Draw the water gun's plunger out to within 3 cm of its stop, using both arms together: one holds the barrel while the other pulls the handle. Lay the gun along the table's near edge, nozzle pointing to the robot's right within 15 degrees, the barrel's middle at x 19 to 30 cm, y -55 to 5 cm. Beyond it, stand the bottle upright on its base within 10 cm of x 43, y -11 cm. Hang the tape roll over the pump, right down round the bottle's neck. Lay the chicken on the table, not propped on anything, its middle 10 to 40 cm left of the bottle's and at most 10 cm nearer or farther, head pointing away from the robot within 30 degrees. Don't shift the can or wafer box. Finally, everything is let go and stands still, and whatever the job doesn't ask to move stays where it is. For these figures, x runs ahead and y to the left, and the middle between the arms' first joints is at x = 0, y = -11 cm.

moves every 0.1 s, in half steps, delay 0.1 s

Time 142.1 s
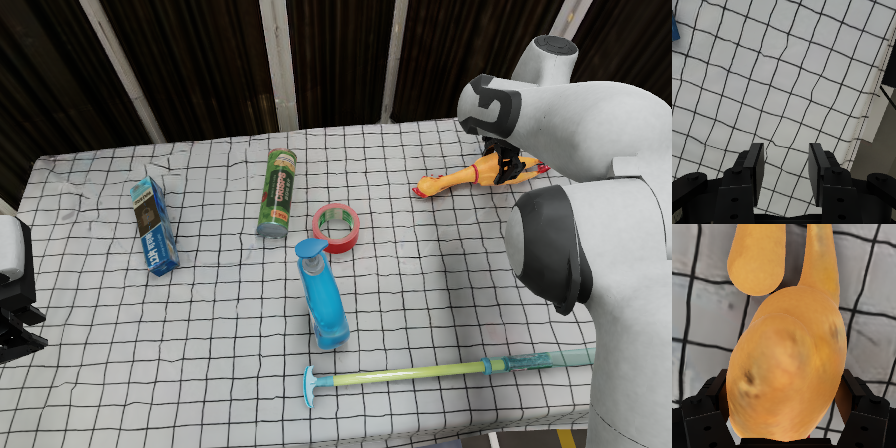C561 R589706401500600500524500403059e567591296 L404640289500600500538500408028e476557195

R500504498500500500460
R500504498500500500460
R500504498500500500460
hold
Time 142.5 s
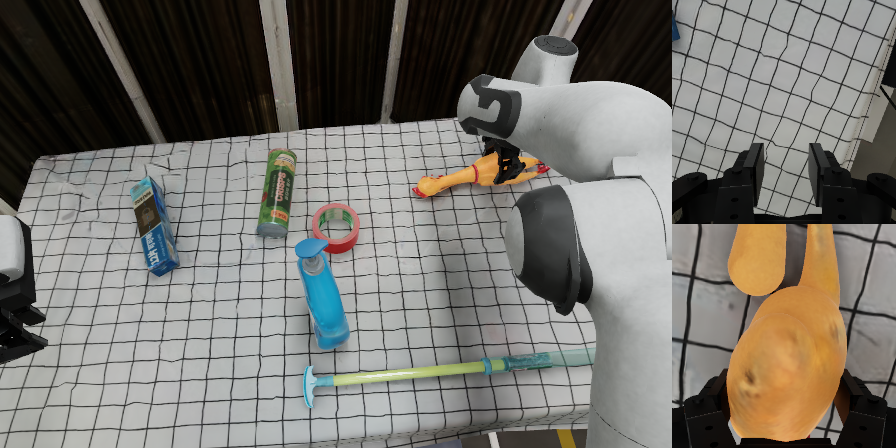C561 R589706401500600500524500403057e567591296 L404640289500600500538500408028e476557195

R496488498500504500490
R492472497
R467446493500514500490
R445428491500524500490
R429442487498526498490
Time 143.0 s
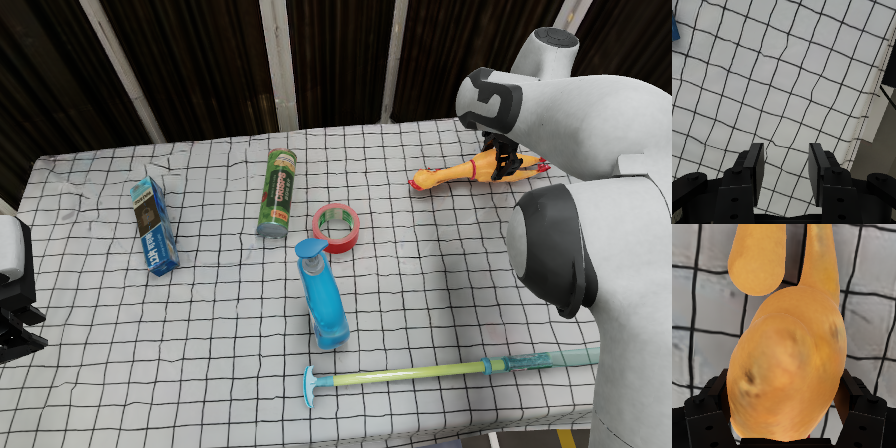C561 R585699400499600500516500401057e565587294 L404640289500600500538500408028e476557195

R433466488498522498490
R441480488500522498490
R467484493502514498490
R461478492500512500490
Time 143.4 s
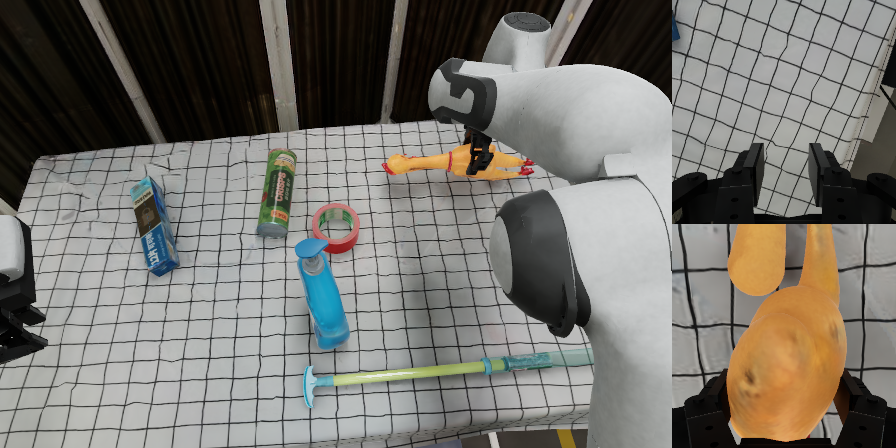C561 R570693398500600500499500400057e559582290 L404640289500600500538500408028e476557195

R451482491500518500490
R429480489500522500490
R449482491500514498490
R461486492500514498490
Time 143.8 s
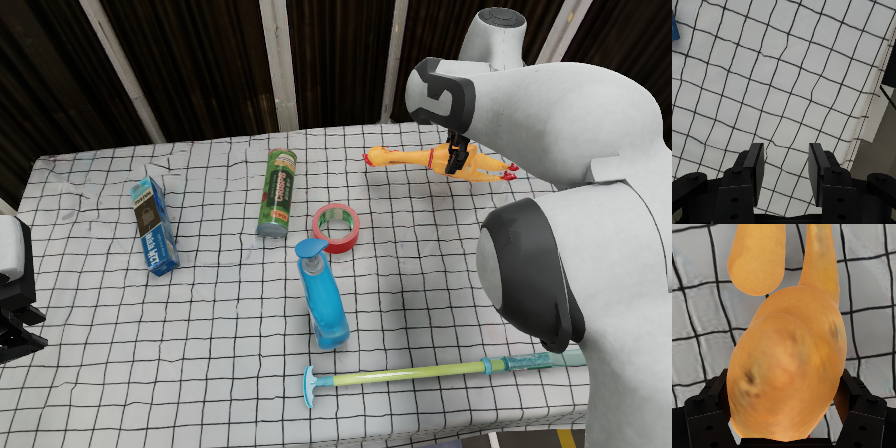C561 R559690396500600500487500401057e554579287 L404640289500600500538500408028e476557195

R457488492500520500490
R429482489500520500490
R447484491500512500490
R461486492500514498490
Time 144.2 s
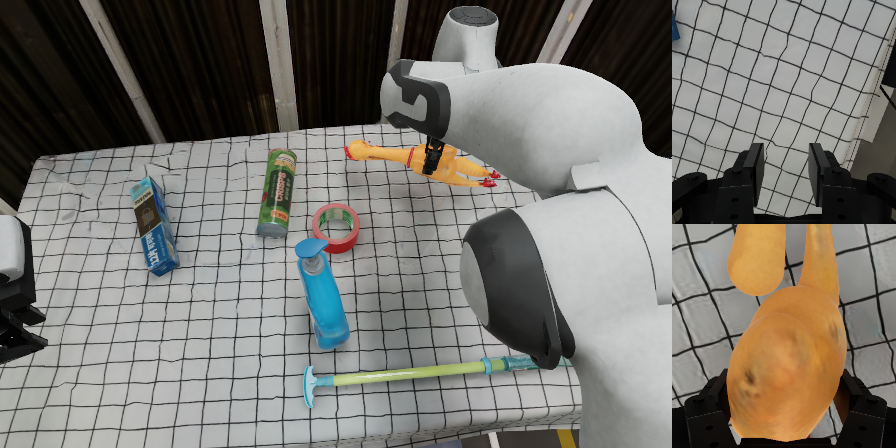C561 R547688394500600500475500403057e550578285 L404640289500600500538500408028e476557195

R459488492500520498490
R427484489500522500490
R447486491500514500490
R462488494500514500490
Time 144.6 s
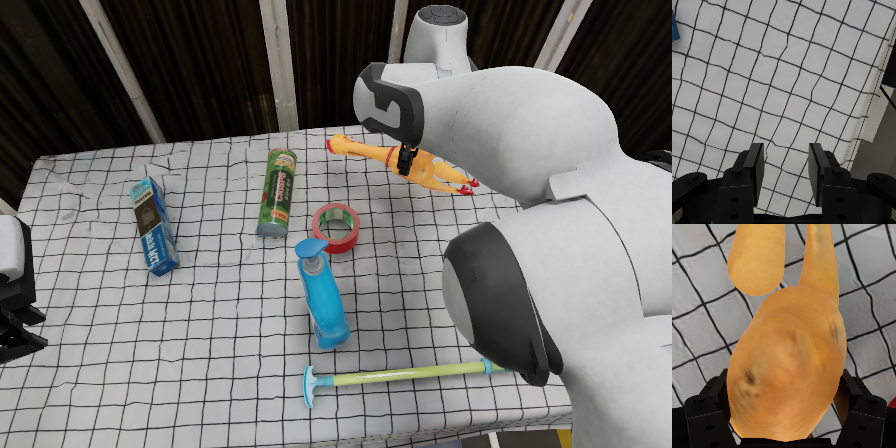C561 R536686392500600500462500407057e546577283 L404640289500600500538500408028e476557195

R458488494500518500490
R425486489500520500490
R445488491500514498490
R460490494500514498490
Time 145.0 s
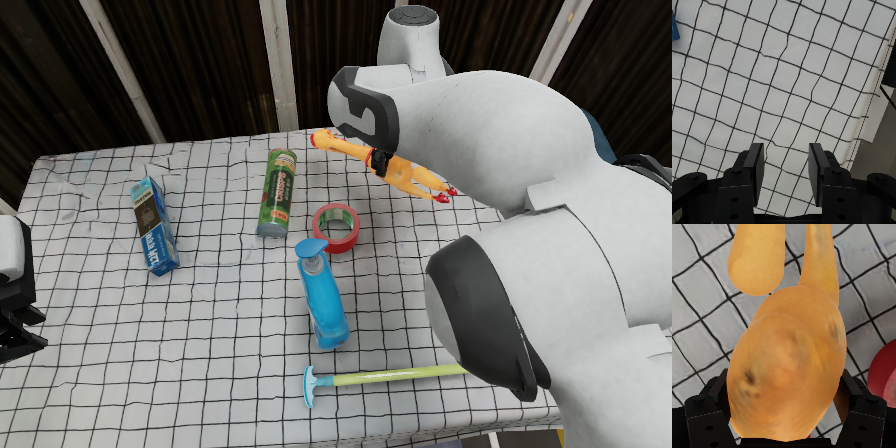C561 R524685390500600500451500413057e542577281 L404640289500600500538500408028e476557195

R458490496500520500490
R427488491500520500490
R444490493500512500490
R458492496500514498490
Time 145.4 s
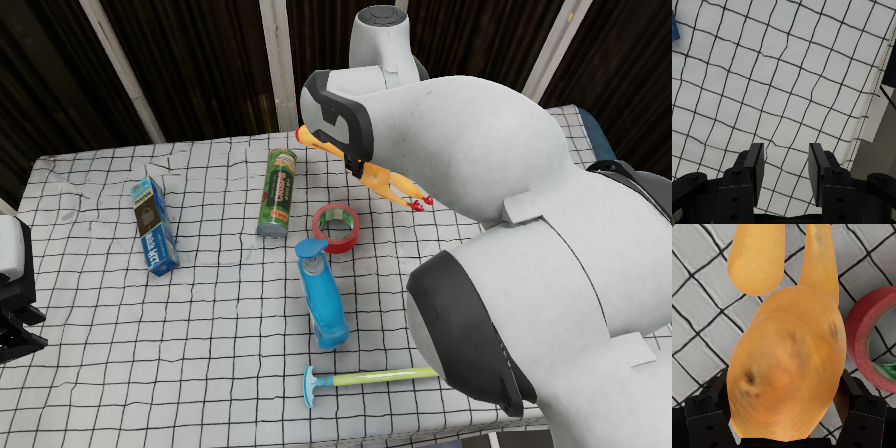C561 R513683388500600500440500420057e538577279 L404640289500600500538500408028e476557195

R456490496500520498490
R427488491500522500490
R444492493500512500490
R460494496500512500490
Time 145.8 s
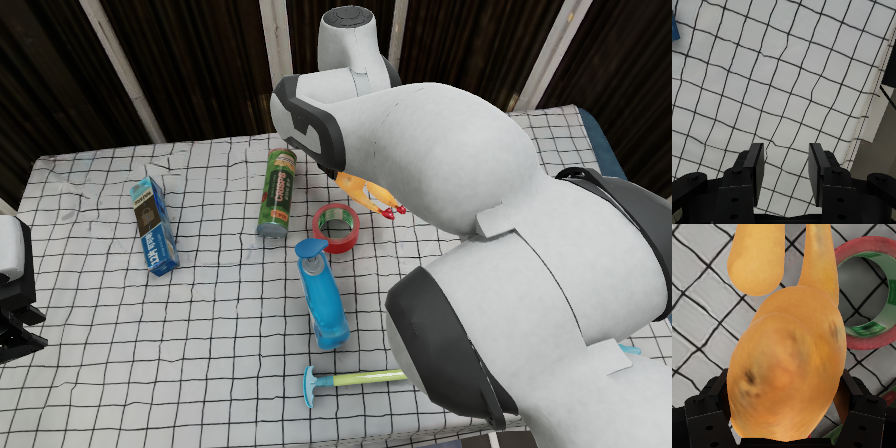C561 R502682386500600500430500428057e534579278 L404640289500600500538500408028e476557195

R456492496500520500490
R425490487500522500490
R445492489500512498490
R458494494500514498490
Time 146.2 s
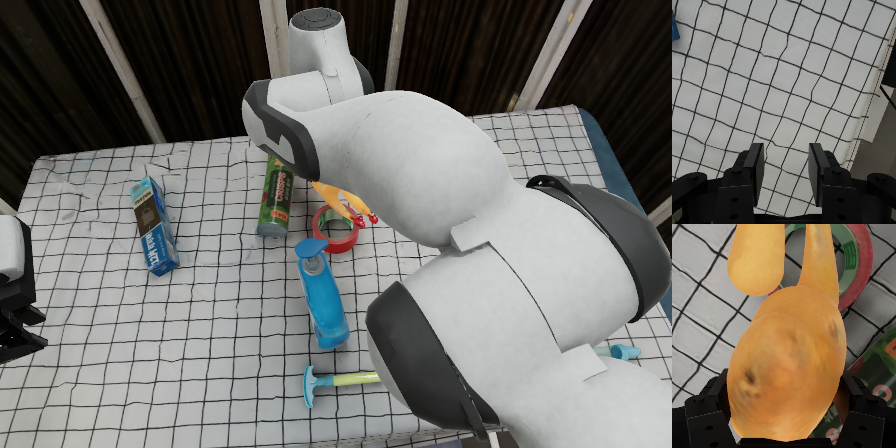C561 R490682383500600500422500438057e530580277 L404640289500600500538500408028e476557195

R456492494500520500490
R427492483500520500490
R445496487500512500490
R459496488500512498490
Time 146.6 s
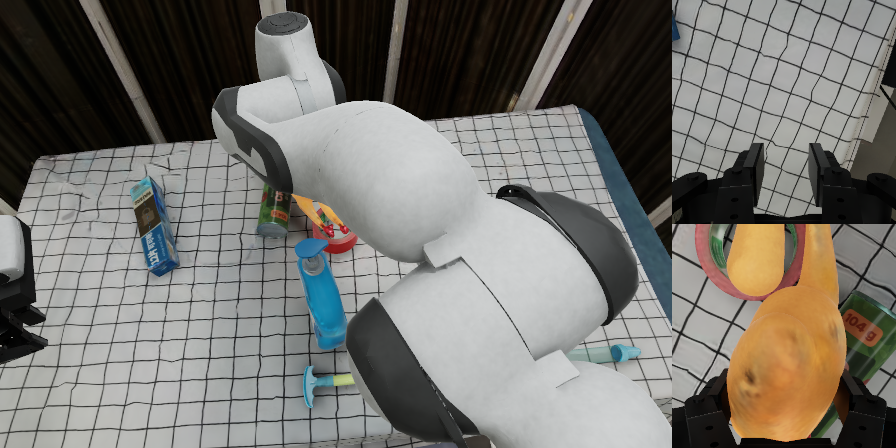C561 R479681380500600500415500448057e526582276 L404640289500600500538500408028e476557195

R457494486500514500490
R430494473500514500490
R448496481502508500490
R464500480
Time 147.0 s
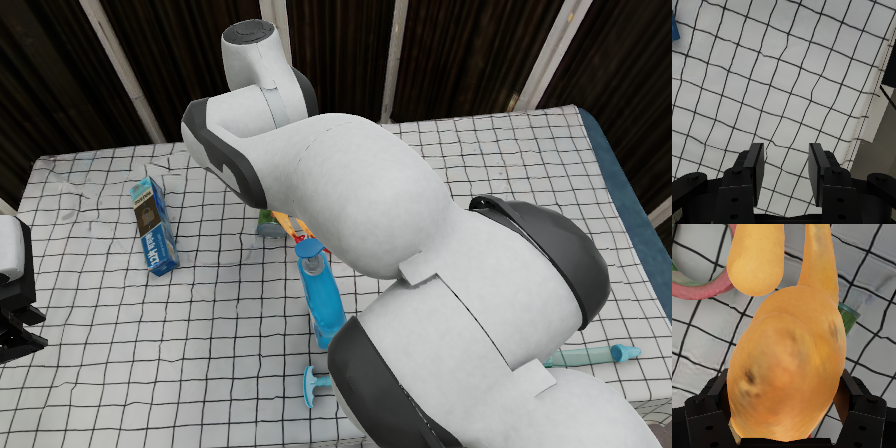C561 R468681376500600500410500456057e522584274 L404640289500600500538500408028e476557195

R464498475500504500490
R440500456
R457498470
R475500471
